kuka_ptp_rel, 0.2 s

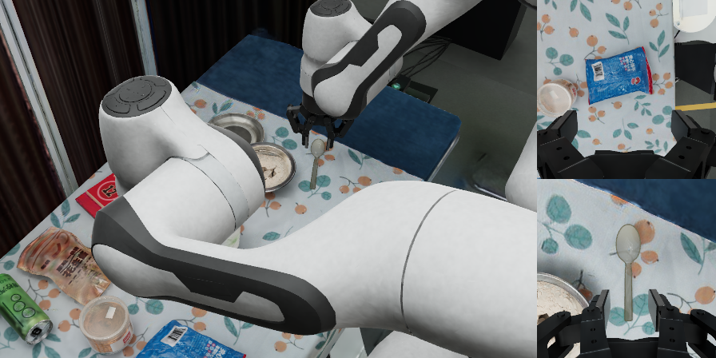R joints -3 5 5 -149 -1 154 15, 442 -239 82, 0 0 -100, -85 -53 0, 36. L joints 0 -41 1 -154 0 112 46, 321 254 296, -3 0 -100, -100 1 3, 85. Camera -57 523 1045, 41 -49 -77, -77 -64 1

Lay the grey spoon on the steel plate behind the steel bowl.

R: PTP_REL {A1 0.01, A2 1.37, A3 -0.15, A4 0.08, A5 -0.28, A6 1.30, A7 0.10}
R: GRIP(36.1)
